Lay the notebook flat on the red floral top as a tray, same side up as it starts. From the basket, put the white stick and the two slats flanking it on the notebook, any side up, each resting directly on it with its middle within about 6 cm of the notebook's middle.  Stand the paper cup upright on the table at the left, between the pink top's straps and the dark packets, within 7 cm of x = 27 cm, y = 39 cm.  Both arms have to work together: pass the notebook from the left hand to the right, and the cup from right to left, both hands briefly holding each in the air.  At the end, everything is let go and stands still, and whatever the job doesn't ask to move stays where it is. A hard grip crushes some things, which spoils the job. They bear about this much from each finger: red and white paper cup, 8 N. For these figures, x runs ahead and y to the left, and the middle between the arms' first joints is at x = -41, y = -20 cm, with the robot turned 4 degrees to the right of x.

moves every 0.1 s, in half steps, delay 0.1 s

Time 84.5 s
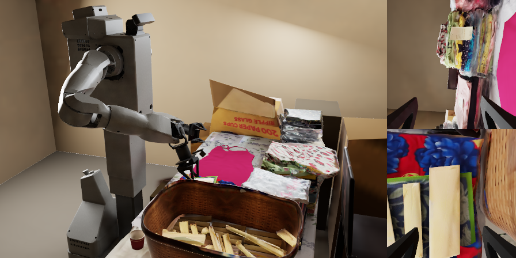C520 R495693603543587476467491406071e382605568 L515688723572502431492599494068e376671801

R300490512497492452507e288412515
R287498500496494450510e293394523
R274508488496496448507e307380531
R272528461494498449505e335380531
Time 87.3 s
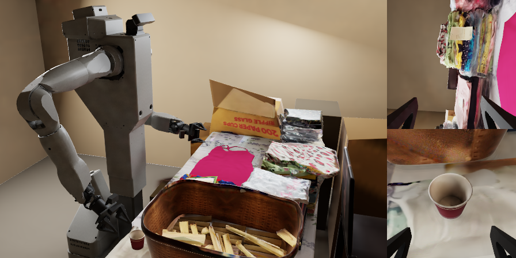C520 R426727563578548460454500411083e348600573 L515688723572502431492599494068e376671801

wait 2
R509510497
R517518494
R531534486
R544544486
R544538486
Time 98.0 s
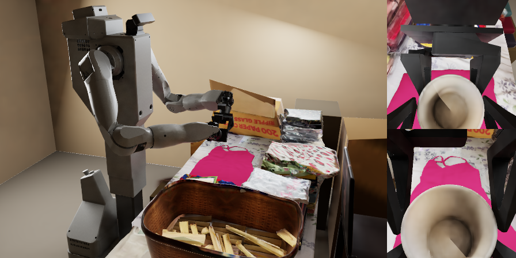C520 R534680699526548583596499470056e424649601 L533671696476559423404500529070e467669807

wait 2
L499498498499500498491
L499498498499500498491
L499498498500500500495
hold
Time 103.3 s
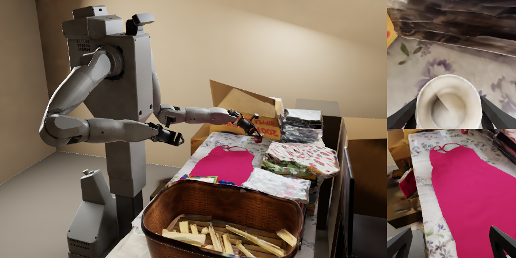C520 R478677681553548570579500439081e364629579 L608721811581559502503500400063e458678785

L510532503
L501534502
L498522501
L498510501
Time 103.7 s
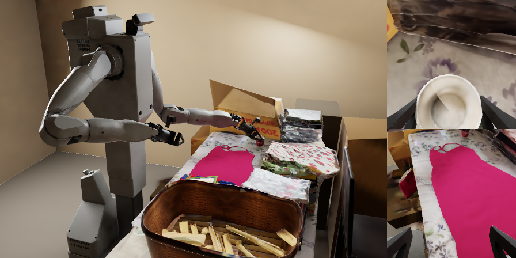C520 R478677681553548570579500439081e364629579 L610728812581559504505500400063e462677784

hold
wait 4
L500504500
L500508500
L500514500
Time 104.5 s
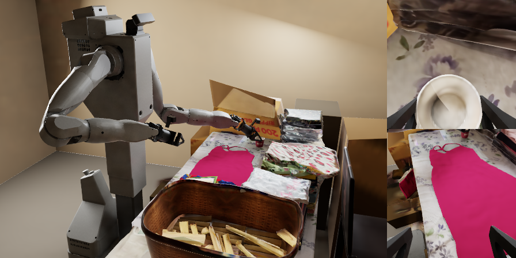C520 R478677681553548570579500439081e364629579 L610728813581559505506500400063e462677784

L498520501
L500514500
L500512500
L500512500
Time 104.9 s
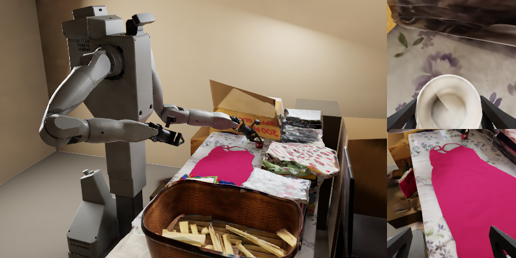C520 R478677681553548570579500439081e364629579 L610731813581558505506500400063e463677784

L498512501
L500500500500500500500
hold
hold
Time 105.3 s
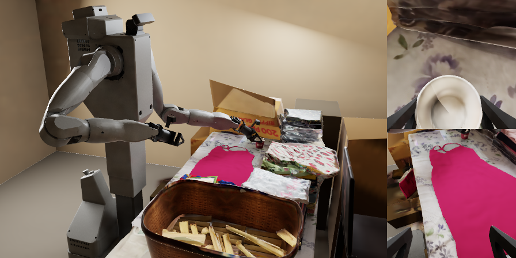C520 R478677681553548570579500439081e364629579 L611730813582557505506500400063e463677783

hold
L500502500500500500522
L500502500500500500522
L500502500500500500514
hold
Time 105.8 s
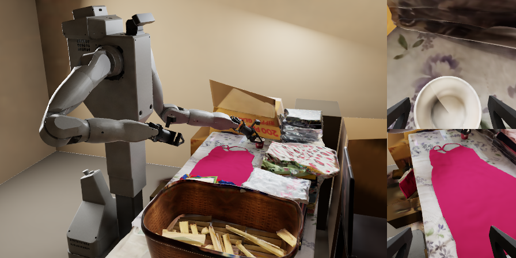C520 R478677681553548570579500439081e364629579 L611730813582557505506500400084e463677783

hold
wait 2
L489492500
L478484499
L464472496
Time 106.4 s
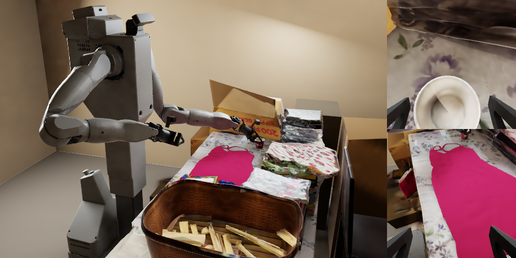C520 R478677681553548570579500439081e364629579 L610729812582557505506500400084e462677783

L452474498
L445468497
L445464495
L431442493
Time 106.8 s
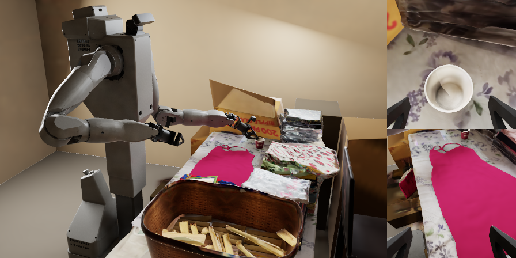C520 R478677681553548570579500439081e364629579 L601722812582557505506501400084e450681783

L417426495
L415422495
L419432496
L443452496
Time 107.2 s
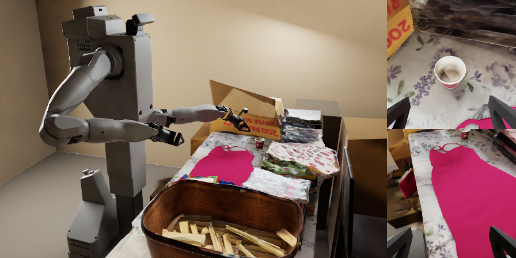C520 R478677681553548570579500439081e364629579 L586707811582557506506501400084e437684783

L462468495
L482488498
L495494498
hold
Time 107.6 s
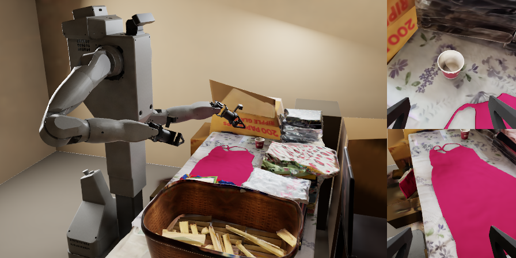C520 R478677681553548570579500439081e364629579 L581704811582558506506501400084e431685783

hold
hold
hold
hold
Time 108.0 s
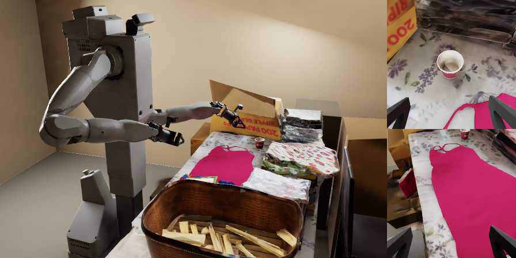C520 R478677681553548570579500439081e364629579 L581704811582558505506501400084e431685783

hold
hold
hold
hold
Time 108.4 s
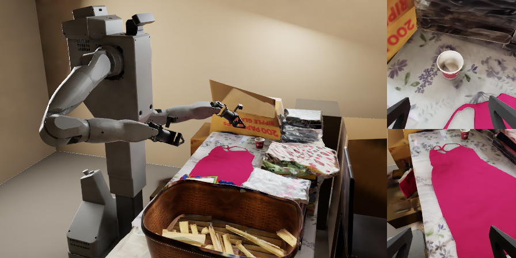C520 R478677681553548570579500439081e364629579 L581703811582557505506501400084e431685783

hold
hold
hold
hold
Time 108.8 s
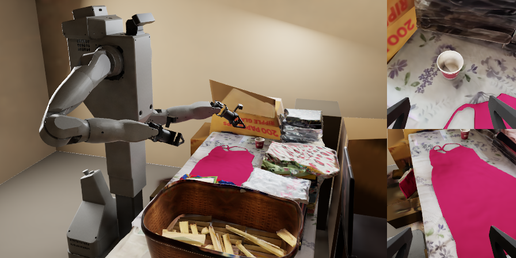C520 R478677681553548570579500439081e364629579 L581703811582557505506501400084e431685783

done
